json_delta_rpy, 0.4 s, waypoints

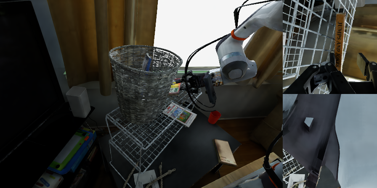R 554 -2 436, 57 63 -53, 35 39 85, 44. Camera 22 457 869, 73 -31 -61, -35 -94 6

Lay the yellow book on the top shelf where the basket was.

{"arm": {"position": {"x": -12.2, "y": -11.5, "z": 3.1}, "grip": 1.00}}
